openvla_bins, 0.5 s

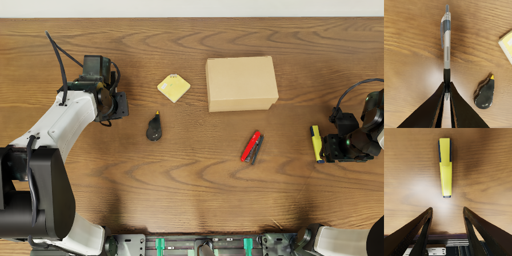R 386 74 733, -1 32 95, 100 -1 1, 51. L -225 -52 783, -4 5 100, 99 -14 4, 10. Camera 789, 0 -33 -94

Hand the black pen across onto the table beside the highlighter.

128 128 128 128 128 128 147 156 130 105 152 119 179 0
